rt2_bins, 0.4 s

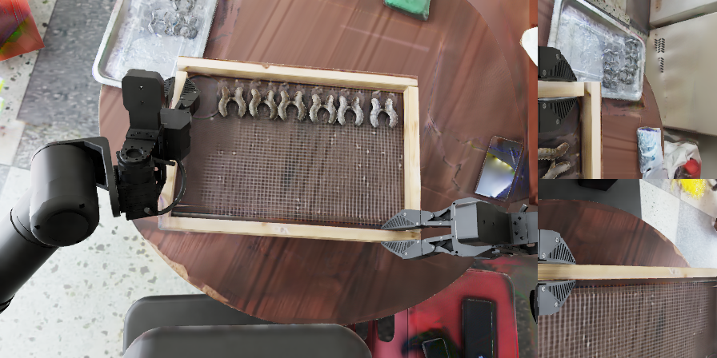R 238 -261 140, 3 56 -82, 100 -7 0, 19. L 494 92 145, 79 -8 -61, -10 -100 0, 18. Camera 152 1 868, 24 -8 -97, -2 -100 8

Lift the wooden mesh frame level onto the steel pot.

0 85 161 128 128 128 136 255 73 169 127 129 128 137 255
